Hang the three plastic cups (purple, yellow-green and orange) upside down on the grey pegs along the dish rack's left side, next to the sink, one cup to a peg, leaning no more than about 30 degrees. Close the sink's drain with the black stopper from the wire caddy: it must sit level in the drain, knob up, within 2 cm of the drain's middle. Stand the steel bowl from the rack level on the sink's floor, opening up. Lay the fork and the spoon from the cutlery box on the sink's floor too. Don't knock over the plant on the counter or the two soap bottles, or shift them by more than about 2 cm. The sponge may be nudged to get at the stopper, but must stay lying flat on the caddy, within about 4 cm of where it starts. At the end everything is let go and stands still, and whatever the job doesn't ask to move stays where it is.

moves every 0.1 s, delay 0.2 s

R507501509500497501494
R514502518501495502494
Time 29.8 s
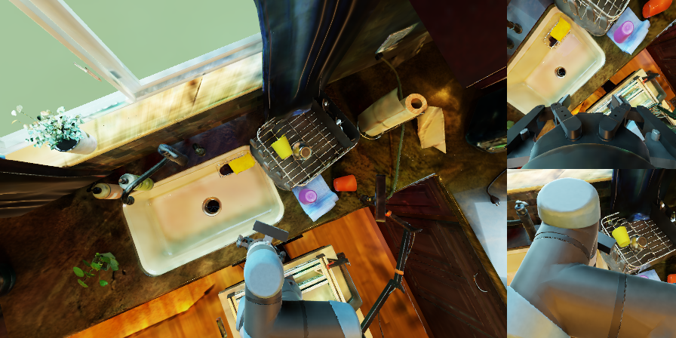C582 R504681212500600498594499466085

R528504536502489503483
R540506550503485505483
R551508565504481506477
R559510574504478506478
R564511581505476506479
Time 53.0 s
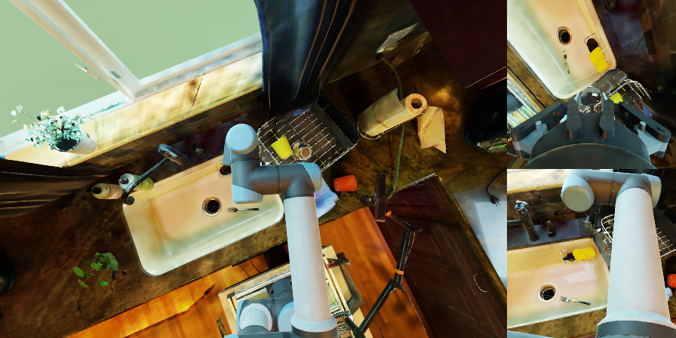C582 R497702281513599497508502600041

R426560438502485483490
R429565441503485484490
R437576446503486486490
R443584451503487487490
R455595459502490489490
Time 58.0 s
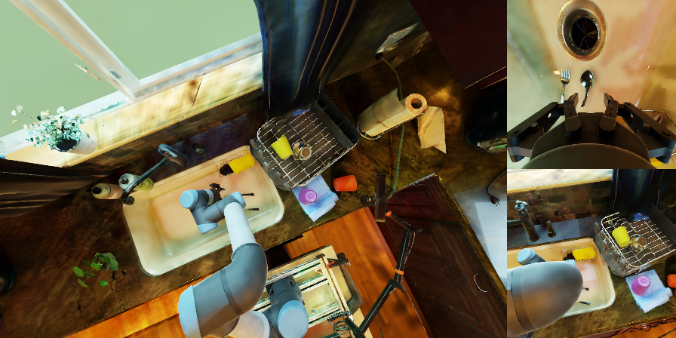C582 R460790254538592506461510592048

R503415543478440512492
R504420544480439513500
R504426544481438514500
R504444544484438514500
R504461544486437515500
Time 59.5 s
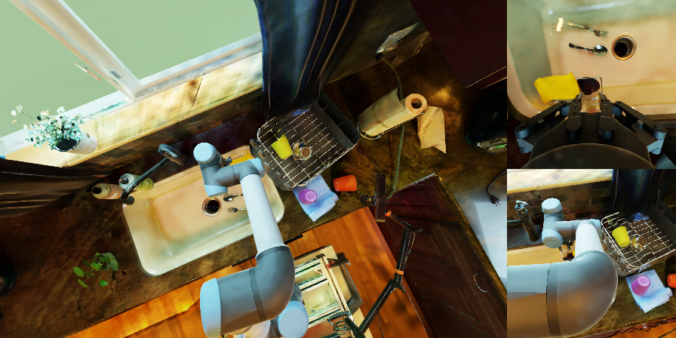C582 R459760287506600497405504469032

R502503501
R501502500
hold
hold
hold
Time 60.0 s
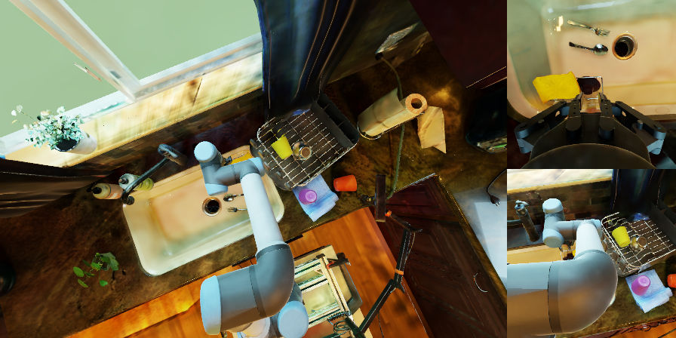C582 R459762288505600496405504469032

hold
R500509500
R501518500
R501529500
R501537500
R501537500
R501535499
R501525499
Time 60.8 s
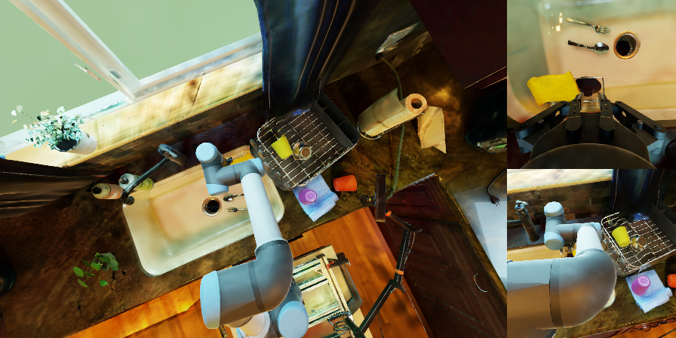C582 R459767288505600496405504469032

R502517499
R506510501500500500509
R509507503500500500509
R514504505500500500509
R517503506500500500509
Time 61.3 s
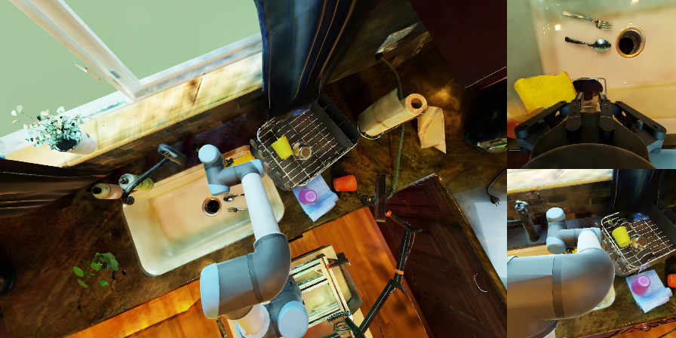C582 R460774288505600496405504469032

R519502507
R520501507
R516501505
R511500504
R499500499
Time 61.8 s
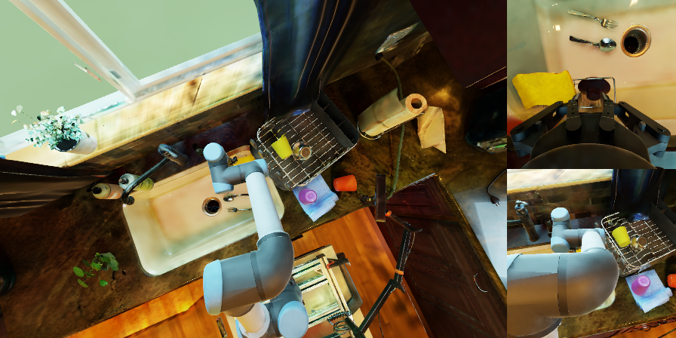C582 R465775290505600496405504469041

R489500495
R487504495
R487509495
R491514497
R494517498
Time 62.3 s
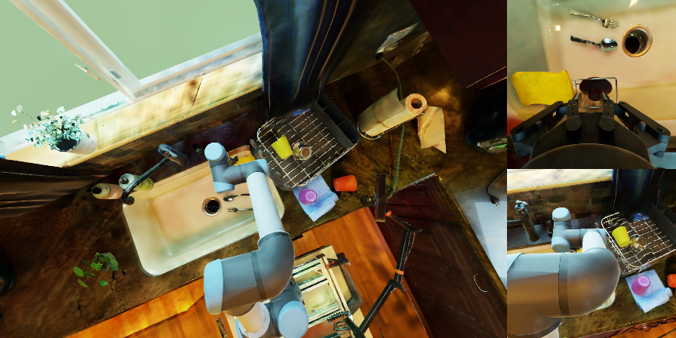C582 R465775290505600496405504469041

R496514499
R497510499
R498506499
R498504498
R499502498500499500460
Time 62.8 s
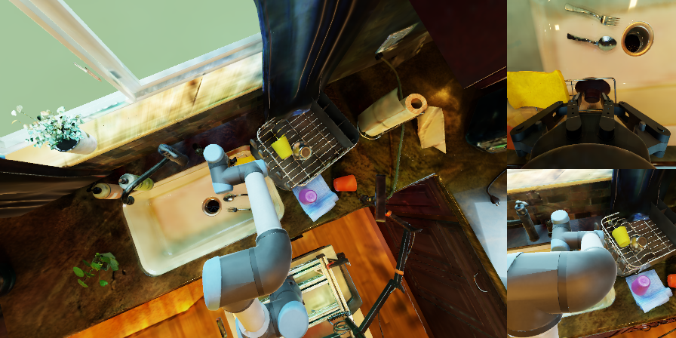C582 R463779290505600496405504469041

R499501499500500500460
R499500499500500500460
hold
R501498499500500500469
R501498499500500500469
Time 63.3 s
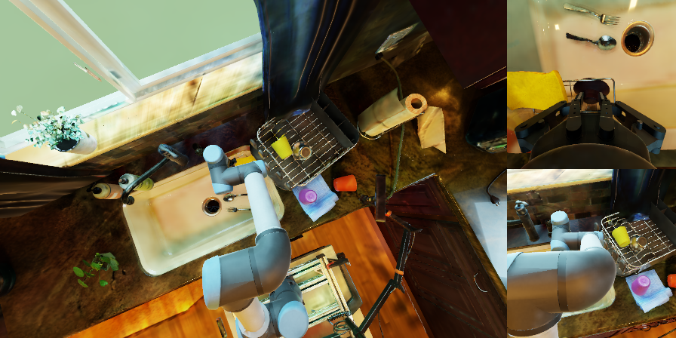C582 R463780290505600497405504469031

R501498499500500500469
R501498499
R501498499
R501498499
R500497500497500499490
R500496502494500497490
R499494502492500497490
R499492503492500496490
R500488502494500497490
R500485502496500498490
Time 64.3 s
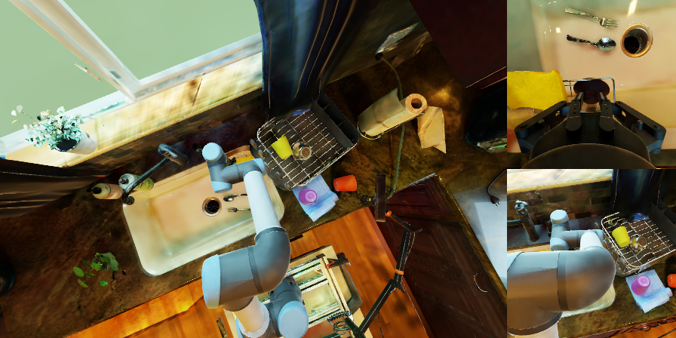C582 R462779290507600493405504469031

R501476498
R501467495
R503456482
R505447470
R502448456503505499490
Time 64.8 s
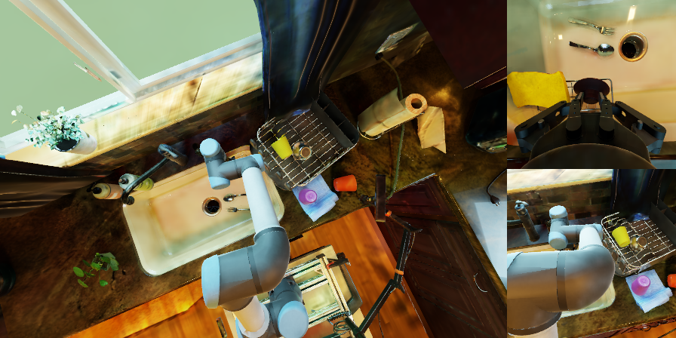C582 R462775289509599488405505468031

R499452445506510497490
R488469441512522494490
R479485440518532491490
R470499440523542488490
R463509440526548487490
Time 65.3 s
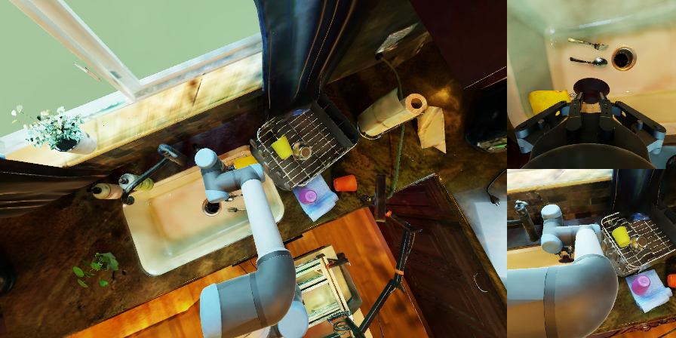C582 R462763276511599491403508476031

R460514440528552486490
R458517439530554486490
R459524441531554485490
R460531443531555485490
R463546448530554485490
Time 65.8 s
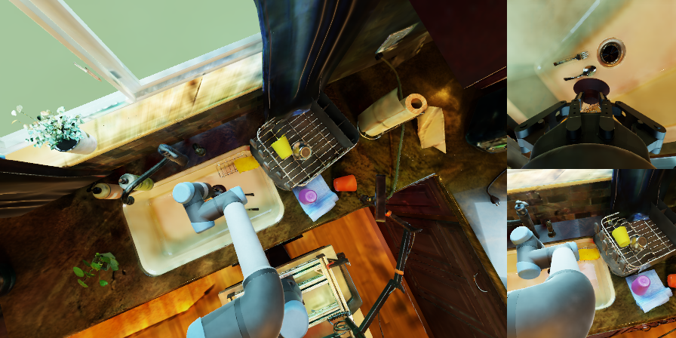C582 R451767257525596508407522528031

R466559452530553485490
R472569461528549486490
R477576469525545487490
R483568478520535490490
R488559485516528492490
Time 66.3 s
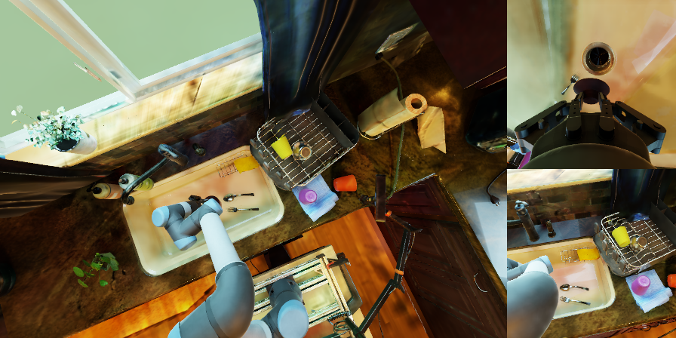C582 R440782241547587515441518579031

R492540491511518495490
R495524496507511497490
R497512499504506498490
R498505501502503499490
R499501502
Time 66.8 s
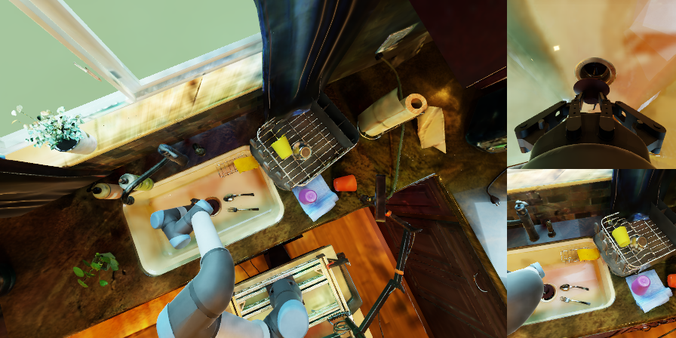C582 R437798236558580514466508594031

R499499502
R499498502
R500498502
hold
hold
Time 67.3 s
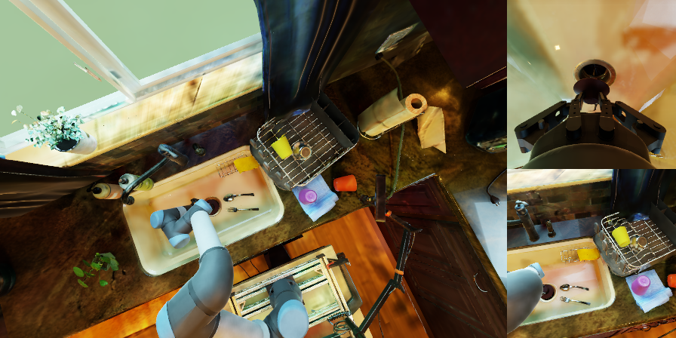C582 R437799236559580514468507595031

hold
R499509501
R498519502
R498528502
R497535502
R498537501
R499537501
R499535500
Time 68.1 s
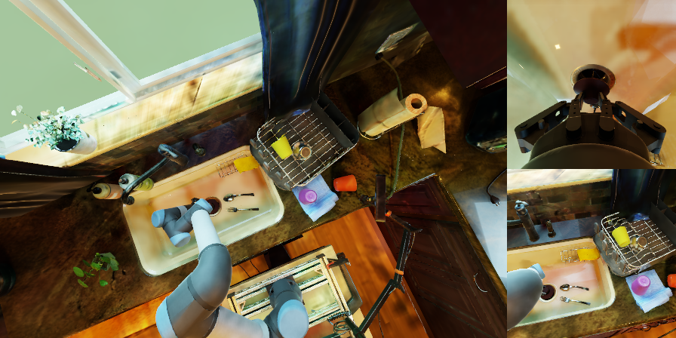C582 R436804237559580514468507594031

R500533500
R500525499
R500517499
R500510499500500500514
R500505499500500500508
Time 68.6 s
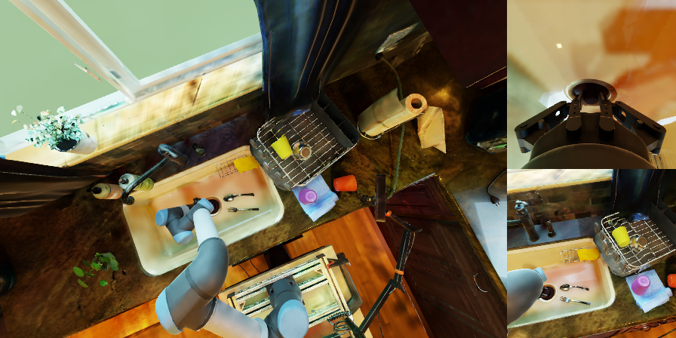C582 R436814237559580514468507594031

R500503499500500500508
R500501500500500500508
R500499500500500500505
R499499500
hold
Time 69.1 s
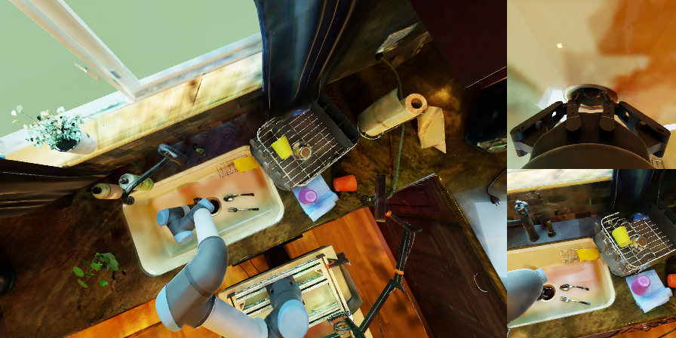C582 R436816237559580514468507594040

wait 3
R498486499
R496474499
R498455501500501501500
R500439503
R516429511501506502512
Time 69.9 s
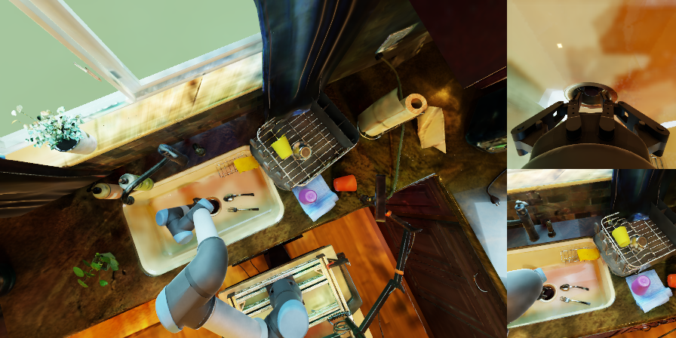C582 R436814237559579514468508594039

R531423519502509503512
R547418527502513503523
R558416533502515504523
R565414536503517504524
R568413537503518504521
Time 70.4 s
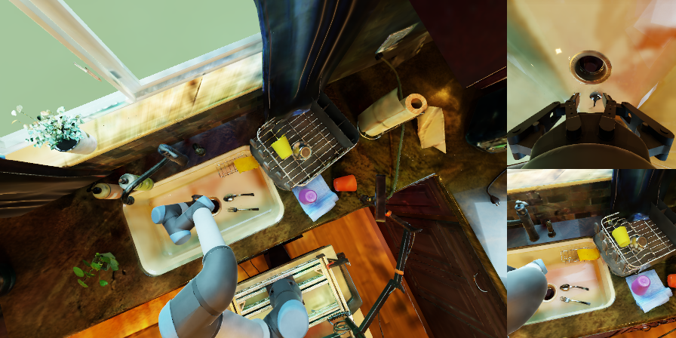C582 R441793241558581511474506596050

R570413537503518504519
R570413537503518504517
R571413537503518504513
R571413538503518504511
R571412538504518504508
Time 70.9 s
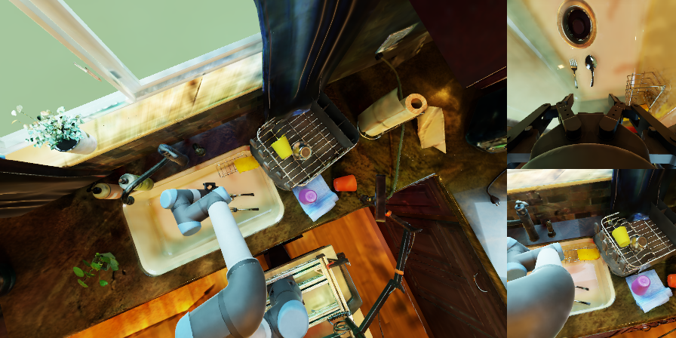C582 R460768252556583503491503600075

R570412538504518504506
R570411538504518504500
R569411538504518504500
R569410538504518504500
R569410538504518504500
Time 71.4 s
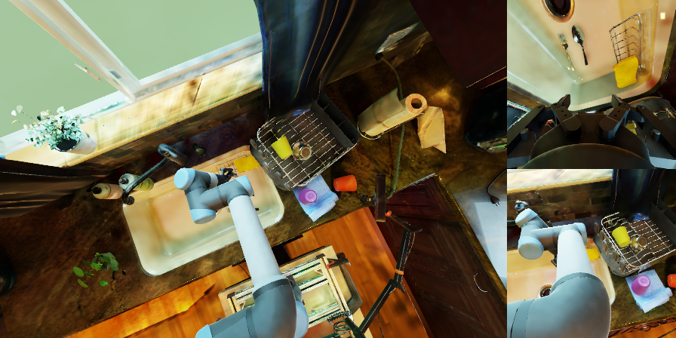C582 R481742264553585495510499599085

R571412539505518504500
R574415540505519504500
R581429544506520504500
R587442548506522503500
R592467551506524503500
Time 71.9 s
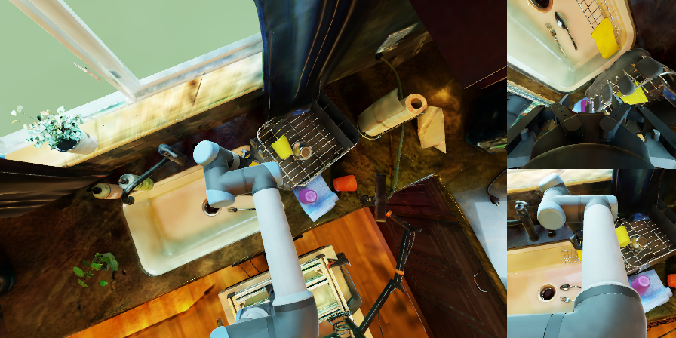C582 R501716276548587489529496596085

R596489553506525503500
R596511553506525503500
R596526553506524503500
R585539545506521503500
R575548537505518502500
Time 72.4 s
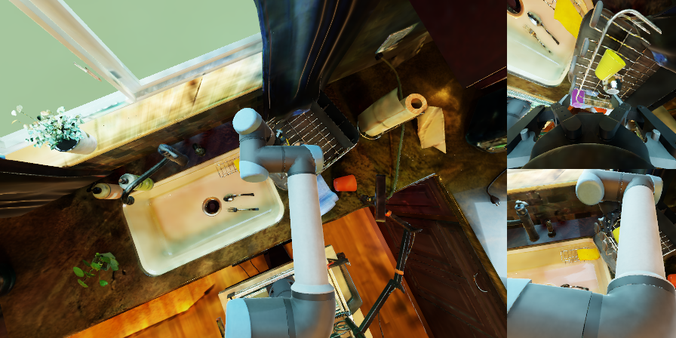C582 R528707291542590484551492586085

R556549524504512502500
R540547514502508501500
R525535507501505501500
R515525502
R509515500
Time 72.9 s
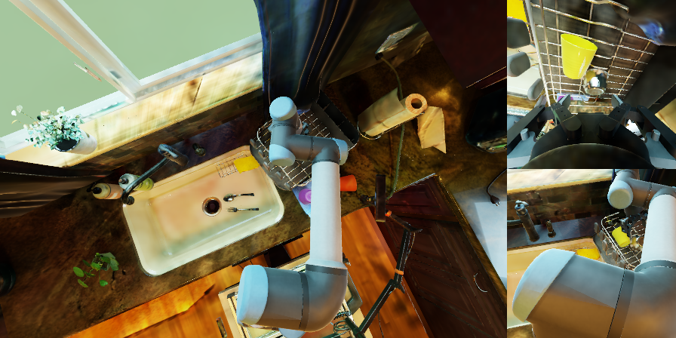C582 R548719302537591482564489576085

R505510499
R503506499
R503505499
R502504499
R502503500
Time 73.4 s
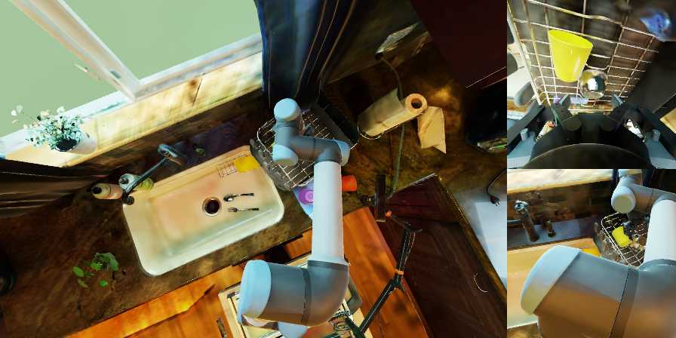C582 R550724302536591482566489574085

hold
hold
hold
hold
hold
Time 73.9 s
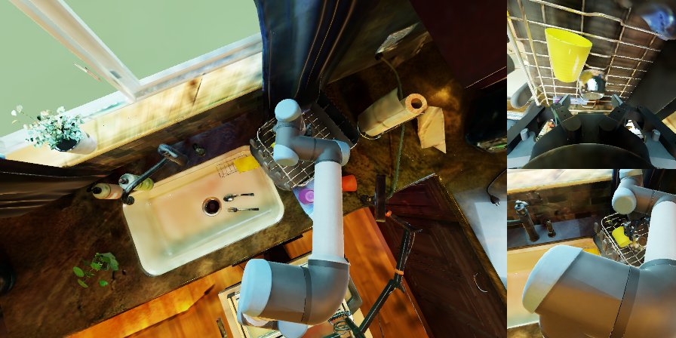C582 R551725302536591481566489574085

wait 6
R504509499
R509520498
R514531496501501499500
R518540495
R518541494
R517539493
R512529494
R508520495
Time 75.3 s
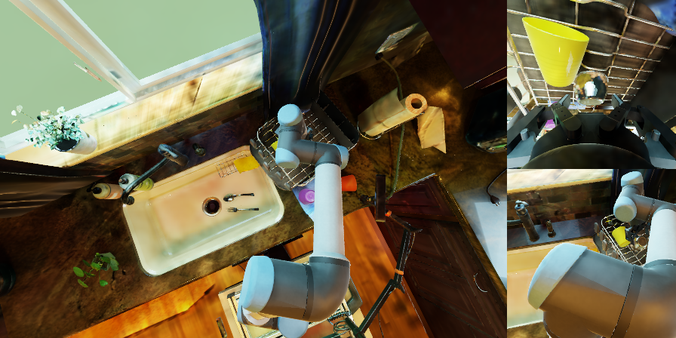C582 R554733301536591482566488574085

R505512497
R503507498
R502504498499500500460
R501502499499500500460
R500500499500500500460
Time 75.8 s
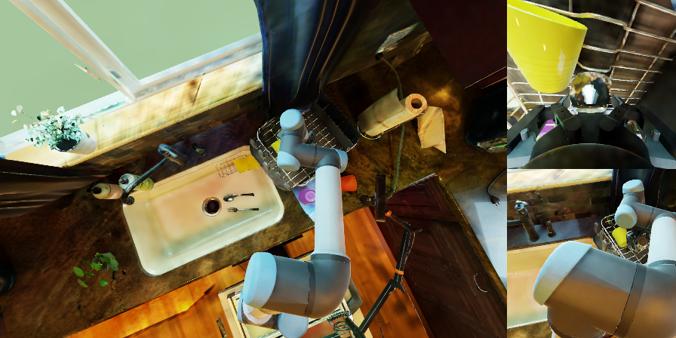C582 R557739300536591482567488574085

hold
R499498500500500500460
R499497501500500500460
R499497501500500500460
R499497501
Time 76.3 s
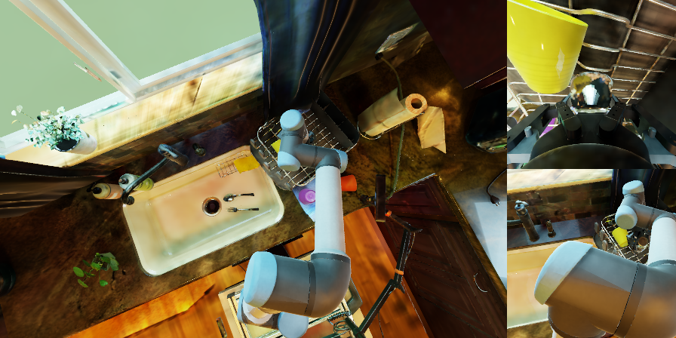C582 R557739300537591481567488574073

R499497501
R499497501
R499498501
R499498501
R499498501
R499498501
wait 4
R501487499
R503474499
R504451497500499501490
R505432495
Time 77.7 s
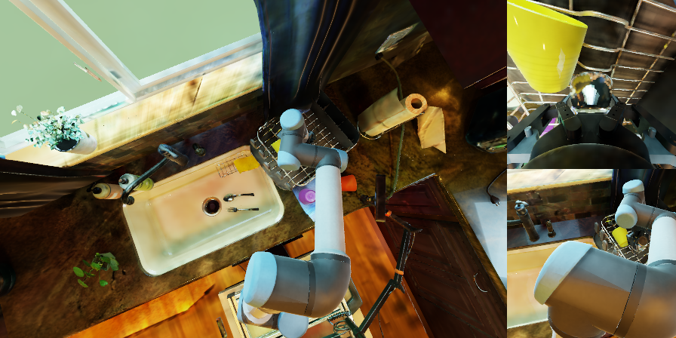C582 R557738300537591481567489574073

R492422487498495506490
R479418479497491510490
R458422468495485516490
R440427459493480520490
R426432453492476524490
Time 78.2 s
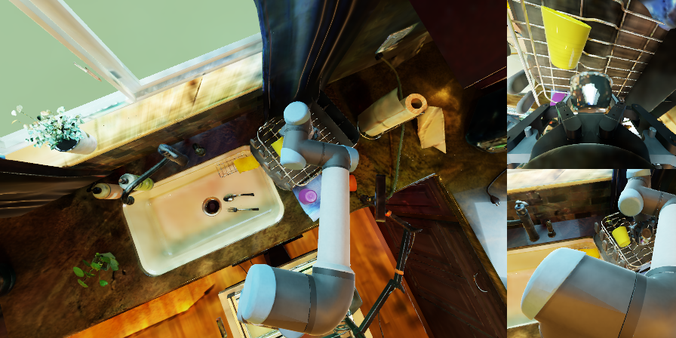C582 R555720298533592481564492576073

R416437449492474526490
R409446445491472528490
R405454443491471529490
R402470440492471530490
R399484439492471531490
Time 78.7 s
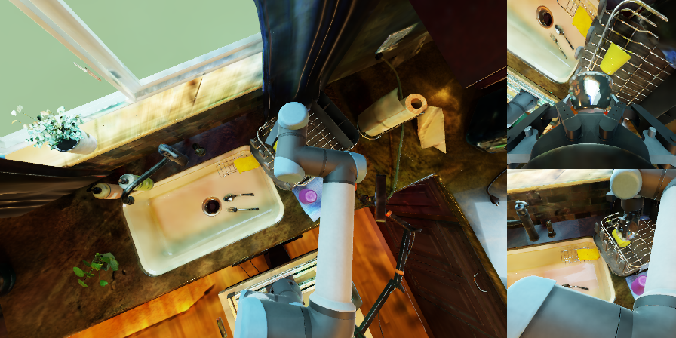C582 R533701284515597479543513589073

R400504439493472531490
R401519439493472531490
R404535440494474530490
R406545441494475530490
R408553443494476529490
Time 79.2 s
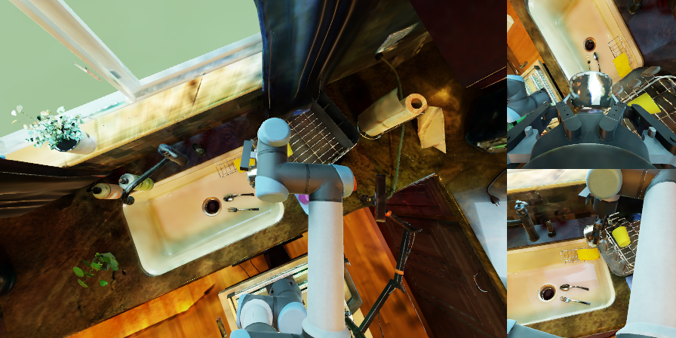C582 R503697267491595472509529595073

R410557444495477529490
R411559444495477528490
R411559444495478528490
R411560444496479528490
R411561444496480528490
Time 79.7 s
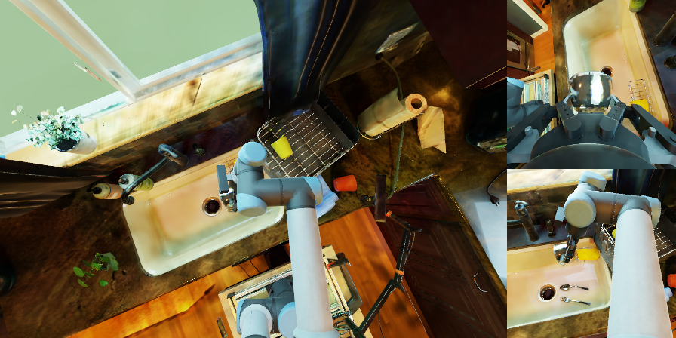C582 R476712250471588461475532591073

R411561444496481529490
R411561444496482529490
R412561444496483529490
R412561444496484529490
R413563444497485528490
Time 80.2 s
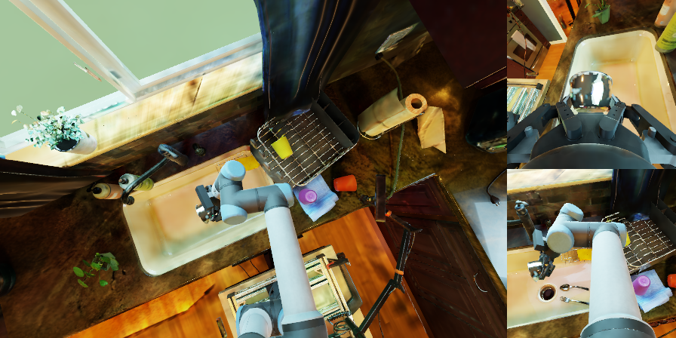C582 R448730234456575451448524582073

R413564444497486528490
R421573449497488525490
R429582453497489523490
R447595463498492517490
R462605472498494513490
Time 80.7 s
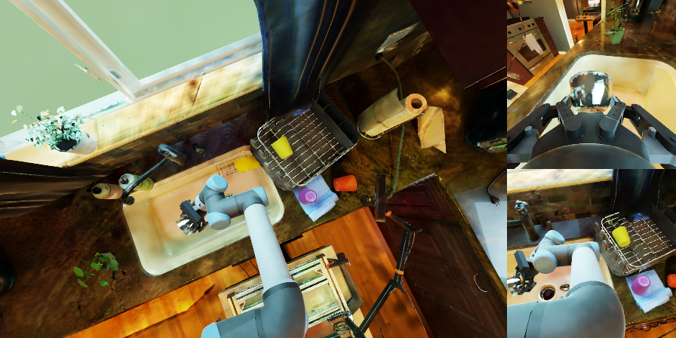C582 R422749218445559441432509572073

R477610481499496508490
R488613488499498505490
R495601492
R498588495
R500571497
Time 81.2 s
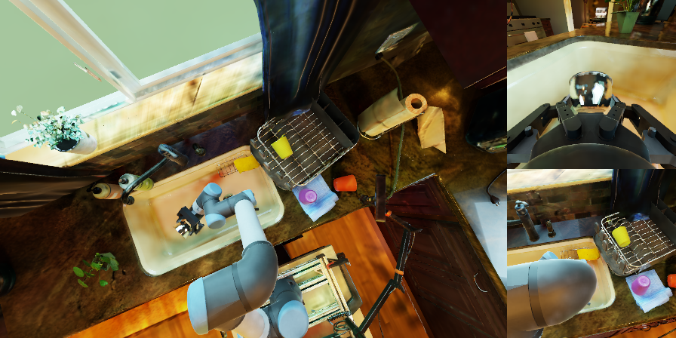C582 R411779211441551437427500568073

R500558498
R500547498
R500541499
R501529499
R501520499
